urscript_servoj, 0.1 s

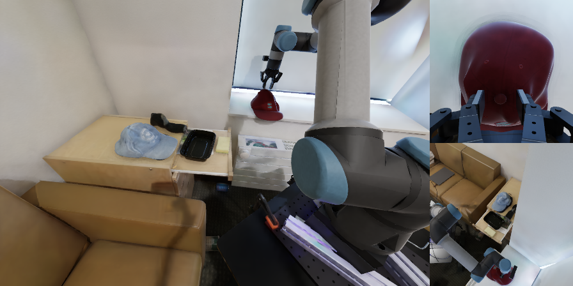R joints -221 -43 64 -112 -90 -13, 675 -408 194, 1 -1 -100, -47 -88 0, 36. Camera 73 411 500, 62 -45 -64, -55 -83 5
servoj([-3.8553, -0.7534, 1.1235, -1.9468, -1.5717, -0.2218])
rq_move(148)

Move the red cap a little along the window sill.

servoj([-3.8552, -0.7395, 1.1283, -1.9567, -1.5724, -0.2242])
